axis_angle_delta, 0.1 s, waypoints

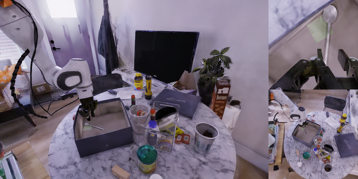R 434 186 83, -2 -1 -100, 95 30 -2, 35. Camera 140 -434 571, 67 59 -45, 65 -76 -4

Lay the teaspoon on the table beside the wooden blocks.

position: 0.1 -0.1 -0.5; rotation: 0.13 -0.84 0.52 1.7; gripper: 3.6
